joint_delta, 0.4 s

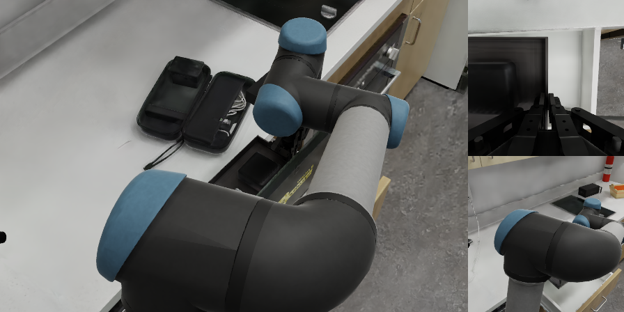R joints -201 -71 93 -112 -90 -70, 610 -88 75, -1 0 -100, 76 -65 0, 4. Camera -118 38 952, 64 -1 -77, -2 -100 0

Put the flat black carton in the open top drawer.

R474513486501500454496
